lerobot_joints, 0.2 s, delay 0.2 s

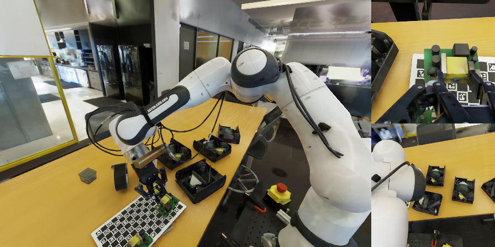R joints -17 50 45 -96 -20 93 32, 445 209 96, -64 -9 -76, -9 99 -3, 35. Camera 117 462 603, 59 -68 -42, -74 -67 4
{"j1.pos": -16.9, "j2.pos": 50.0, "j3.pos": 45.5, "j4.pos": -95.7, "j5.pos": -20.4, "j6.pos": 93.2, "j7.pos": 32.4, "grip.pos": 41}

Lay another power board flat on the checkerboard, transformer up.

{"j1.pos": -11.2, "j2.pos": 62.7, "j3.pos": 42.9, "j4.pos": -81.5, "j5.pos": -18.5, "j6.pos": 85.4, "j7.pos": 33.5, "grip.pos": 0}
